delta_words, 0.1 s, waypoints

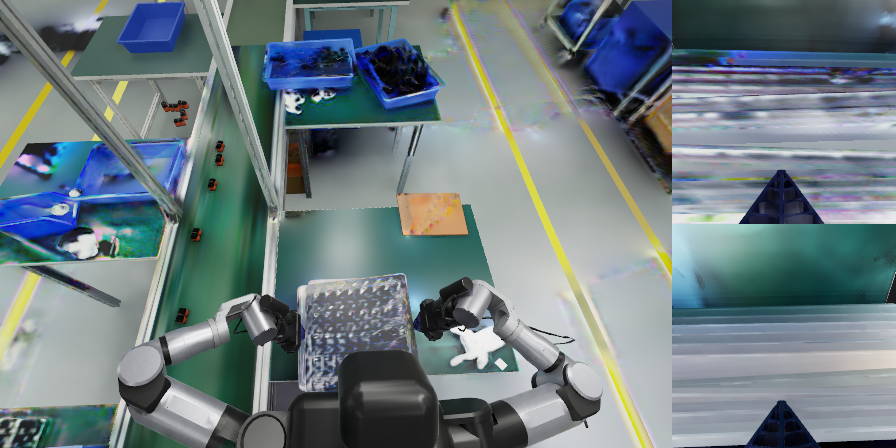R 246 1075 224, -31 95 -1, 3 -1 -100, 0. L -114 1078 198, 31 95 1, -6 1 100, 0. Camera 1243, -1 87 50, 100 1 0

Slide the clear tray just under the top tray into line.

R left 7 up 3 tipleft 1 L right 6 up 5 away 2 cw 1 tipright 1
